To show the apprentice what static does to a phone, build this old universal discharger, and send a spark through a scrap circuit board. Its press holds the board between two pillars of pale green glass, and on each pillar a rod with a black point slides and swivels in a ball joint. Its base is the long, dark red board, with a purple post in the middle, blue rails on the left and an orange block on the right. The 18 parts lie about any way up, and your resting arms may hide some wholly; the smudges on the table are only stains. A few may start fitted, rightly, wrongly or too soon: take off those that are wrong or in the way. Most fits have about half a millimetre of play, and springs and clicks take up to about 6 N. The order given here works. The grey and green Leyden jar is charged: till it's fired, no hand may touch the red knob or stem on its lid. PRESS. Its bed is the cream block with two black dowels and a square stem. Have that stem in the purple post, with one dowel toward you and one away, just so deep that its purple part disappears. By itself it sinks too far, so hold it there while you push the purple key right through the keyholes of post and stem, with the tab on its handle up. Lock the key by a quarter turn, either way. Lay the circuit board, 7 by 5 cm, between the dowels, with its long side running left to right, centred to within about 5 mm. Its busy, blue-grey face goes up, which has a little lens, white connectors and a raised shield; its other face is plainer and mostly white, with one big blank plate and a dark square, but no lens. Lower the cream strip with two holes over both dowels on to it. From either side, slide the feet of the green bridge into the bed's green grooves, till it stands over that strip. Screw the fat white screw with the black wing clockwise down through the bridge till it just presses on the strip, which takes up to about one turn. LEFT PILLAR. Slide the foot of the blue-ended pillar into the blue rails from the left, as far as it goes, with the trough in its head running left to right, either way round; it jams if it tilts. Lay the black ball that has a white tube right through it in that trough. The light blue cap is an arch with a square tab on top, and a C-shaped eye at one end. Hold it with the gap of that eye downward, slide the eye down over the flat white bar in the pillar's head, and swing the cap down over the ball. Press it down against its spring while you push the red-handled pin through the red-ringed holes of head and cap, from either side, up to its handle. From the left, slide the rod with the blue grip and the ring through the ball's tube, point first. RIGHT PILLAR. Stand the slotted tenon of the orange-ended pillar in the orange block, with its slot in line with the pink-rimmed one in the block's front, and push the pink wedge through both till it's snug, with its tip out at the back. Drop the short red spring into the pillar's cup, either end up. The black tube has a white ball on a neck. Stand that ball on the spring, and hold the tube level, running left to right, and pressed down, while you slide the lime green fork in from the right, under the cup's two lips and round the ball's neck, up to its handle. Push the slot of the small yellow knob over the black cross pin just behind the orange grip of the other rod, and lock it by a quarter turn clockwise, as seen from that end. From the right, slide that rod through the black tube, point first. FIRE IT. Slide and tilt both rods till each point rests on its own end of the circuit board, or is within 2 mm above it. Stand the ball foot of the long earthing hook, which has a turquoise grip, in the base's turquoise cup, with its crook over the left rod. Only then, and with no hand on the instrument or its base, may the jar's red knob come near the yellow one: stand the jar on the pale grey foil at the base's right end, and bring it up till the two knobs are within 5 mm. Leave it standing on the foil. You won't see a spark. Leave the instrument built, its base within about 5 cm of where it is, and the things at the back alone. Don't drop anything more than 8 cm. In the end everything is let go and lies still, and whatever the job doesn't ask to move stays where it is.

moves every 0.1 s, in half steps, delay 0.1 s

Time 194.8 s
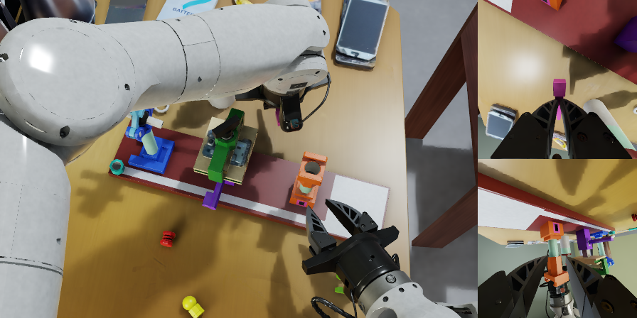C566 R530684314459541582409486462031e621616248 L518693362504597526402508483012e459590304

R512476505489494505500 L500444500507498493490e460472498
R511462513485490507500 L499430490511498489490e442466492
R507448515475480512500 L498406476518496482490
R515426534477482512500 L500390462524496476490
R513428535477482512500 L498392454527496474490
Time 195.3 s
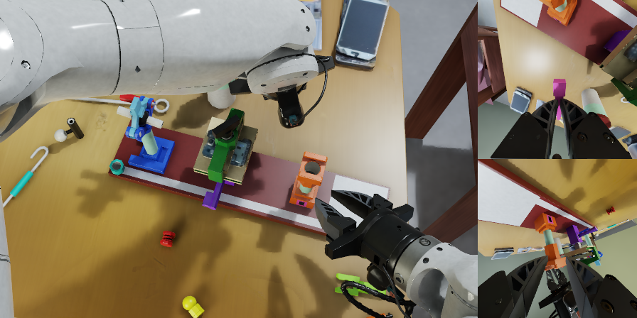C566 R531675315445552565417470453031e627604240 L518674358514592537404522482012e444580302

R504432539477480512500 L500416438525496474490
R506440543477480512500 L498432436527496472490
R500450538479480512500 L498464436525496474490e434516476
R495464534481484508500 L497486447520496478490e451528485
R492474525485488507500 L500502454514498481490
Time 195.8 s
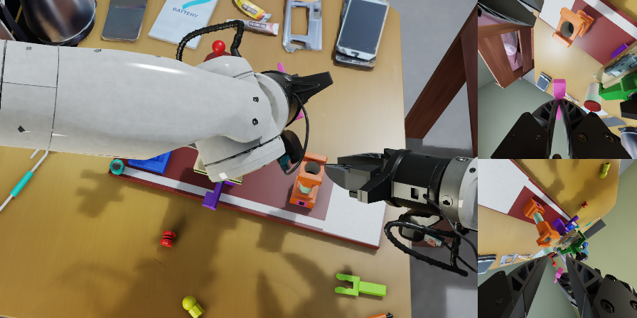C566 R532662322429557540431450448031e628597240 L518657344532575559413548486012e426575295

R488482521485488507500 L497510466513498485490
R489492515485488507500 L497516474513498487490
R489494515489490505500 L496518476509498489490
R489496511491492505500 L498516480507498491490
R489496509491492505500 L497514486507498493490
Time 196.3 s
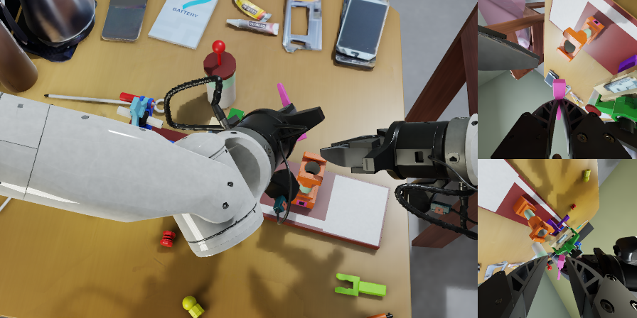C566 R529659326422557525439440448031e625596248 L518658337540562568421560491012e422581294

R493498505496496502500 L499510490
R493498505498498502500 L499510494502500496490e490528497
R492500503494496501500 L500508496507500495490e488536497
R489502505492494503500 L497516494505498492490
R489502507494494503500 L499516492505498492490
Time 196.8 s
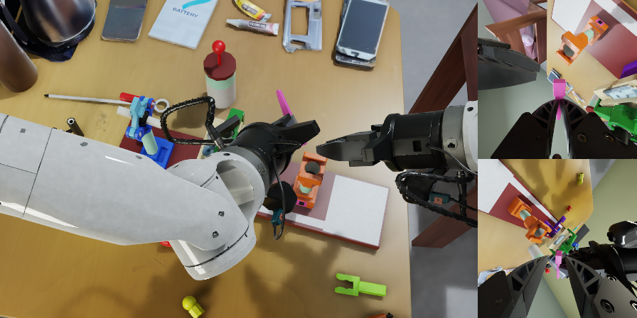C566 R528659327420557518443435449031e623596252 L519660336542556571424565494012e420586294

R492502503 L496512496
R496500502 L498508496
Le494512497
Le494512497
hold
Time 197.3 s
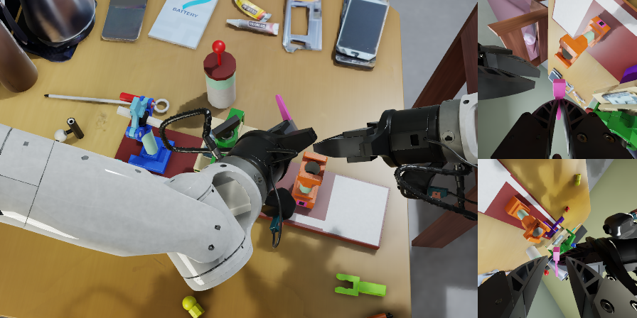C566 R527659327419556516445434449031e622597254 L518661335543554573426567495012e420590294

hold
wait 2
R488510503502500500500
R478518504504500498500
R476522502
R480518500502500498500
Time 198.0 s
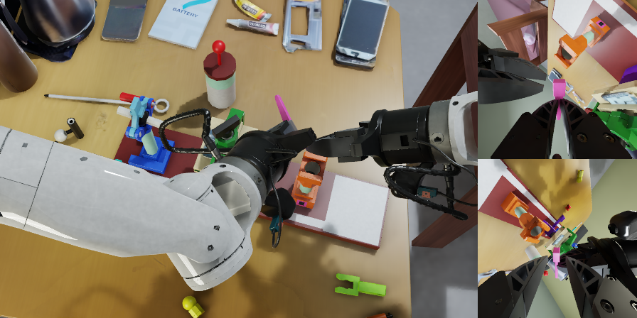C566 R524661328419556517444435448031e621597256 L518661335543554573426567495012e419591294

R484516500
R492510497
R492508497
R492510499
R490512499
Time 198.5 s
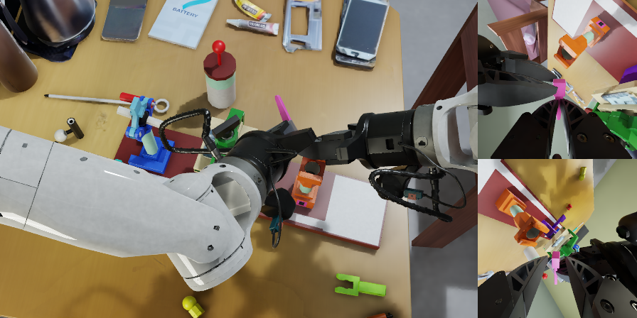C566 R521663329419556518444436448031e620598258 L518661335543554573426567495012e419591294

R492510501
R492510501
R494510501
R496508500500500500469
R500504498500500500469
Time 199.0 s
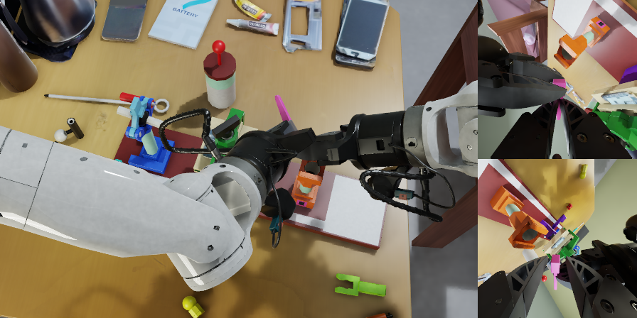C566 R519665329419556518444436448024e619599260 L518661335543554573426567495012e419591294

R500504498500500500483
R500502496500500500488
R500502496500500500488
R500502496500500500488
hold
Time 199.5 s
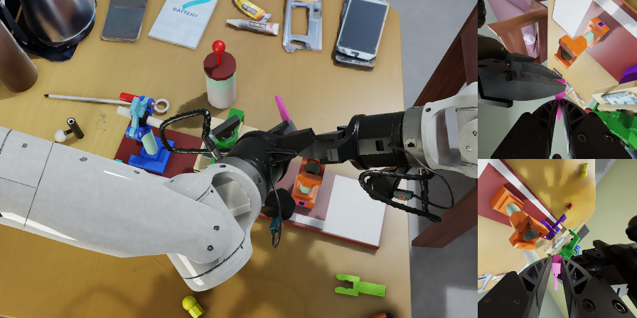C566 R519665329419556518444436448012e619599260 L518661335543554572426567495012e419591294

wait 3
L500500500500500500514
L500500500500500500512
L500500500500500500509
R501498506
R502498504
R502498504
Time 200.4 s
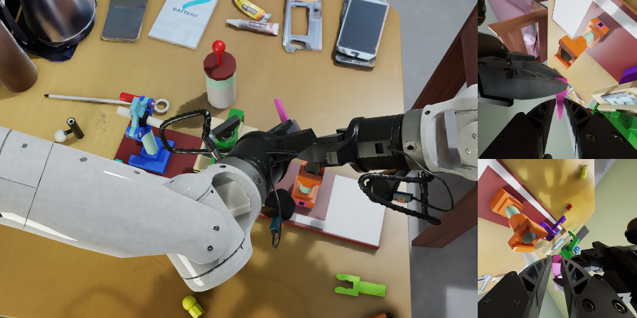C566 R519665328419556518444436448012e619599259 L518661335543554572426567495022e419590293

L491488485
L481474468
R499506486500502496490 L476468459
R497512472499504494490 L474468461e464500474
R494516457495514487490 L465476491487504505500e433504447
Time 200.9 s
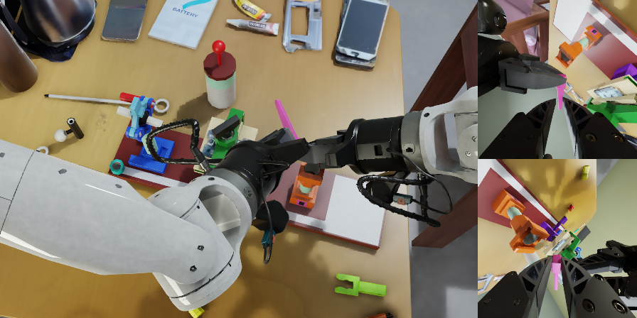C566 R519666327421558519442437448012e619599259 L515657329543554572426567495022e415588290

R497522451492522479490 L456484518473510505500
R493524443490524477490 L445478545471508505500
R495524447490524477490 L443472551473506505500
R493528443490524477490 L466476537488502503500
R493532445492526475490 L486484521
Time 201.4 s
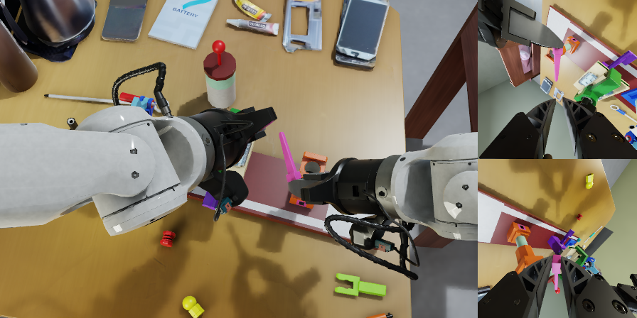C566 R519672317439573530421448468012e621599256 L505654332545571554421560488022e401586277

R490538441490524475490
R488540441488522477490
R489544445488522477490
R491548449490522475490
R492552455490524475490
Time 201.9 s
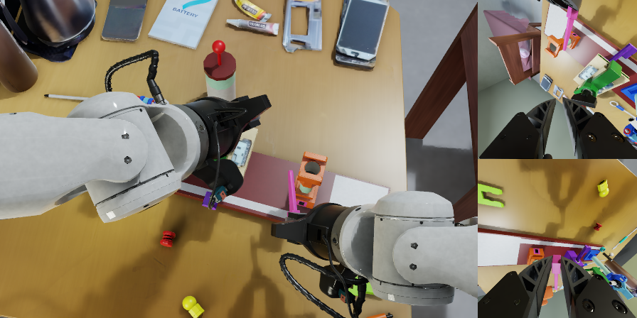C566 R520682305467587536406467493012e614603264 L504653334545571554421560488022e400585276

R492556459488524477490
R495560471490522477490
R496556480492520477490e425522553
R495540487494514483490e442506541
R498532498495510487490
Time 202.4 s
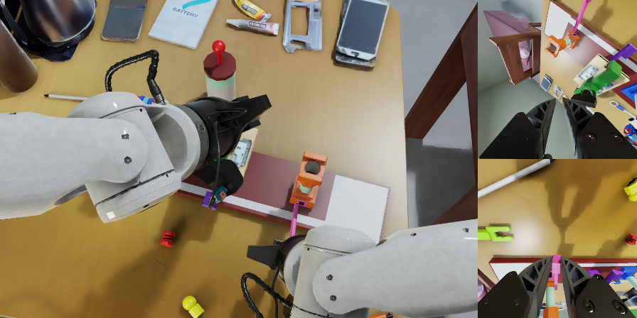C566 R519696298493594533402487516012e599611278 L504652334545571554421560488022e400585276

R504530502497510490490
R502528500495510489490
R502524500495508491490e464492521
R500518502499506494490e468484521
R502512504501504494490
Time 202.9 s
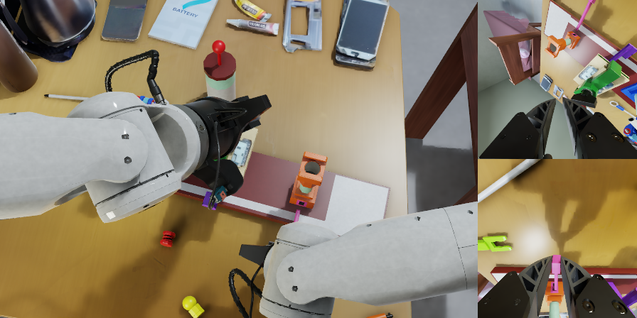C566 R520702299504595530403496525012e590612282 L504652334545571554421560488022e400585276

R502512502
R504510504498502496490
R504508504e483486512
R501508506498502496490e481482514
R503504508
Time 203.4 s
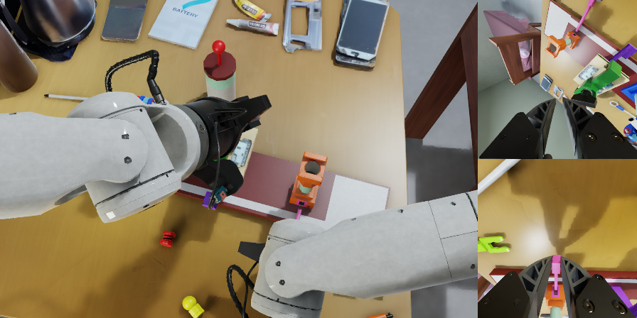C566 R520704300508595529404499528012e586610285 L504652334545571554421560488022e400585276

hold
hold
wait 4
R500500502498500498490
R501498506496500496490
R501498508
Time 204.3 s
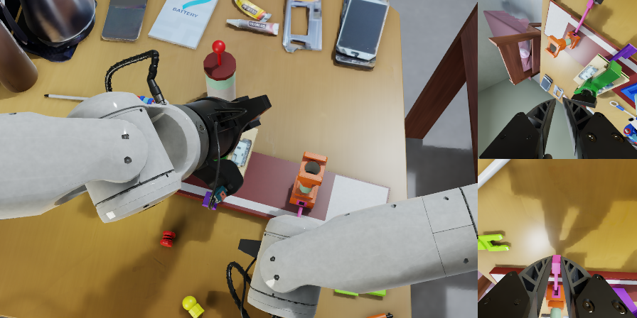C566 R521705301510595528404502528012e585609286 L504652334545571554421560488022e400585276

R499498510e491482509
R501498510e491478509
R503498512
R505500511
R503500506
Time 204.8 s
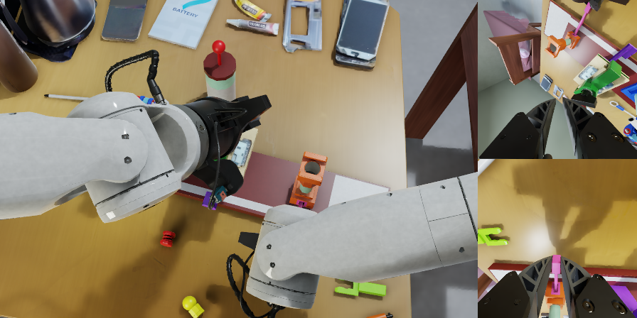C566 R521705303511595528404503528012e583606287 L504652334545571554421560488022e400585276

R503500508
R503500512
R503498514e496484504
R503498510e495484506
R503498510
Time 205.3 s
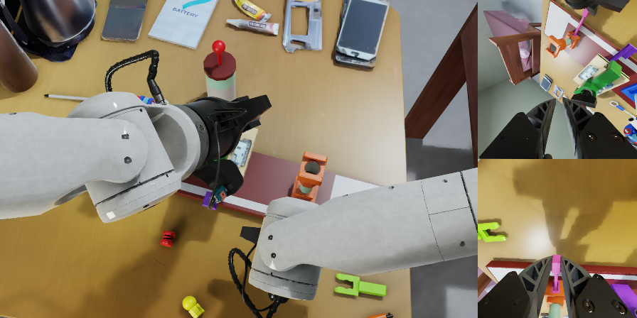C566 R522704305510596528404502528012e583605287 L504652334545571554421560488022e400585276

R503500508
R503500510
R501500508
R501500508
R503500510
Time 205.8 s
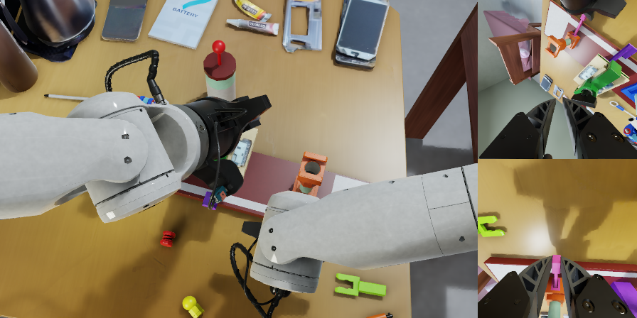C566 R523704307511595528404503528012e583604288 L504652334545571554421560488022e400585276

R503498512
R503498510
R503498510
R503498512
R503498514
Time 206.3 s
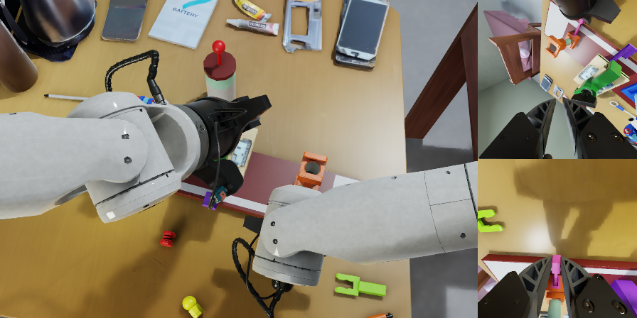C566 R523704309511595528404503528012e584603287 L504652334545571554421560488022e400585276

R501498510
R503498510
R503496512502502500490
R505496515
R503496510
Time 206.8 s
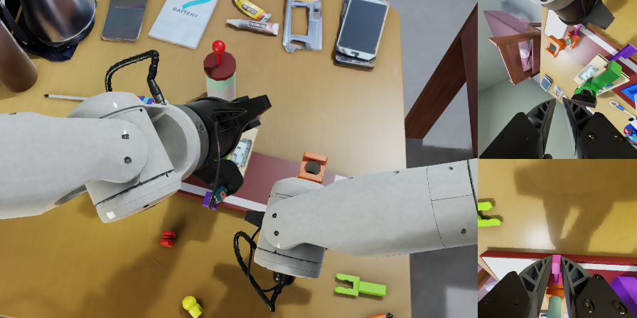C566 R524704311511595528404503528012e584603287 L504652334545571554421560488022e400585276

R503498510
R503498512
R505496515
R503496510
R503496510
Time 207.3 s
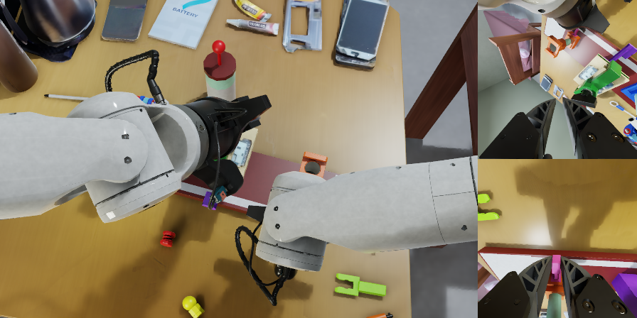C566 R524704313511595528404503528012e584603287 L504652334545571554421560488022e400585276

R503498512
R503498512
R501498508
R501498506
R501498506
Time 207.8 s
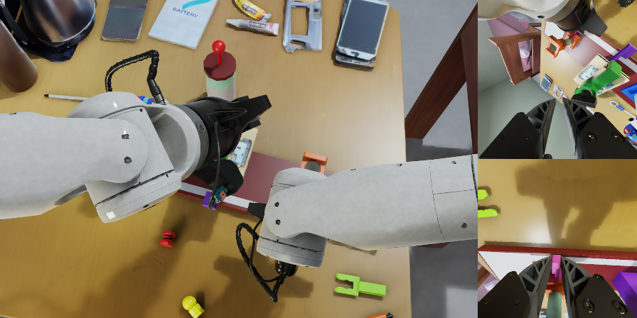C566 R525704314511595528404503528012e584602287 L504652334545571554421560488022e400585276

R501498506
R502498504
R502498504
R502498504
R502498504502500500514 L495480514
R502498504502500500511 L489458527
R500488500502500500508 L486442541
R497480492 L486442541
R489466487 L491464527
R486458483500500504500 L494484516
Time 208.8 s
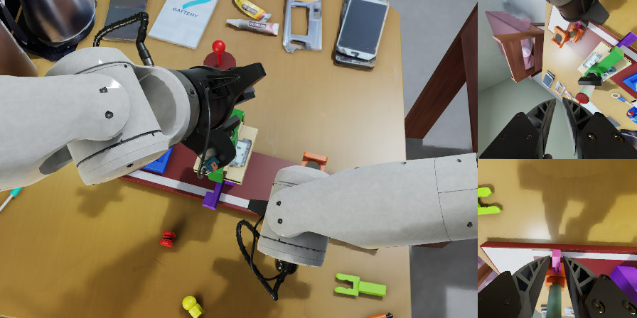C566 R525701315511595529404502529022e585601287 L502643339545571553421560488022e399583275

R458470480503494514514 L498498504
R438486480504492520514 L498498504
R453496483503494514508
R451500485501494512500
R433504484501492514500
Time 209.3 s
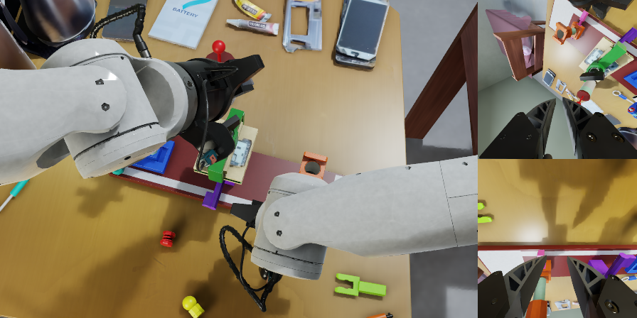C566 R515695312499595532404491526035e585600287 L502642340545571554421560488022e399582275

R429504483503492512500e465510513
R429504483501494508500e452508515
R428506479500496504500
R429504481498496504500
R430504479496496500500
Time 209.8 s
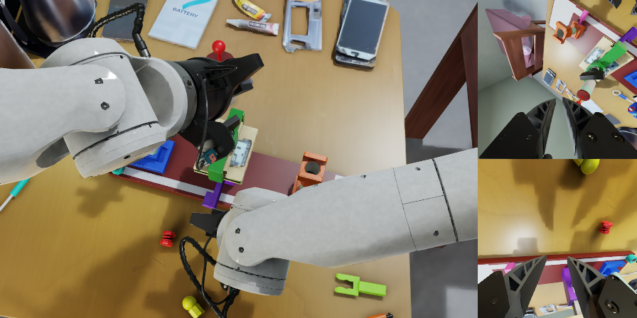C566 R498696309490594533404482522035e575603290 L501642340545571554421560488022e399582275

R427504483496498496500
R426504481496498496500
R433502482495500493500
R445502483493502489500
R451502485495500491500
